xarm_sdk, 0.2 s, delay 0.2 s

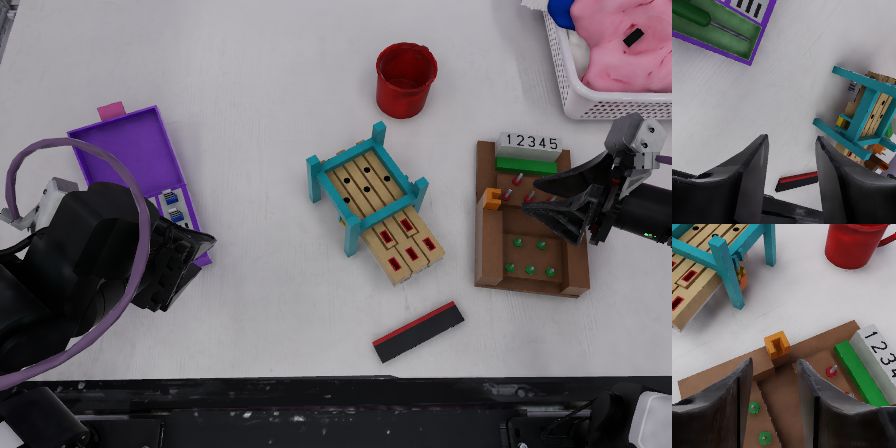R 289 -255 113, 50 83 -25, 85 -52 -1, 33. L 207 161 133, 61 -13 -78, 65 -49 58, 35. Camera -3 6 699, 40 -1 -92, -1 -100 1
right.set_servo_cartesian([289.0, -255.2, 112.8, -177.1, -75.6, 55.9])
right.set_gripper_position(316)
left.set_servo_cartesian([206.9, 160.6, 133.0, 143.4, -12.4, 62.2])
left.set_gripper_position(340)

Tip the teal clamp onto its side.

right.set_servo_cartesian([289.0, -255.0, 112.9, -177.0, -75.7, 55.9])
right.set_gripper_position(310)
left.set_servo_cartesian([231.0, 93.6, 154.5, 123.0, -40.5, 44.6])
left.set_gripper_position(347)
